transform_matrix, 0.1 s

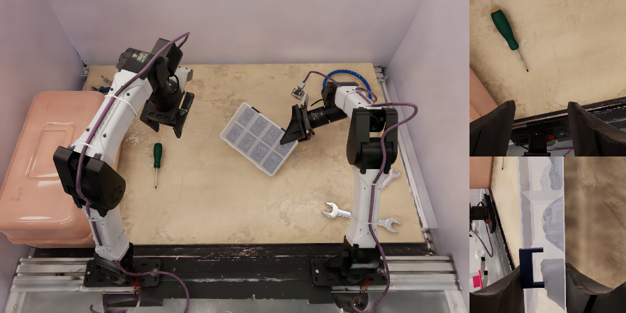R 387 -156 74, -9 90 -43, 38 -37 -85, 35. L 333 179 223, 20 -5 -98, -28 -96 -1, 56. Camera -164 8 965, 48 -1 -87, -1 -100 0
right matrix: 0.922 0.377 -0.091 0.387 0.240 -0.369 0.898 -0.156 0.305 -0.850 -0.430 0.074; gripper: 0.035
left matrix: 0.937 -0.283 0.205 0.333 -0.278 -0.959 -0.053 0.179 0.211 -0.008 -0.977 0.223; gripper: 0.056

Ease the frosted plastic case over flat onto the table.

right matrix: 0.916 0.365 -0.167 0.378 0.295 -0.329 0.897 -0.161 0.273 -0.871 -0.409 0.071; gripper: 0.000
left matrix: 0.937 -0.283 0.205 0.333 -0.278 -0.959 -0.053 0.179 0.211 -0.008 -0.977 0.222
